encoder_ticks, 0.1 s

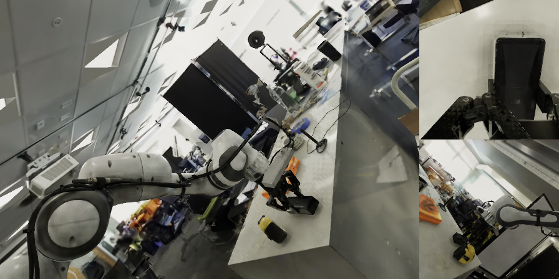R joints -7 30 13 -104 -10 134 -71, 652 56 30, 2 0 -100, -99 16 -2, 49. Camera 232 -531 442, 55 83 -8, 52 -41 -75
1967,2391,2199,865,1939,3567,1243,49

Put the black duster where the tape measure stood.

1970,2309,2209,888,1969,3456,1301,9
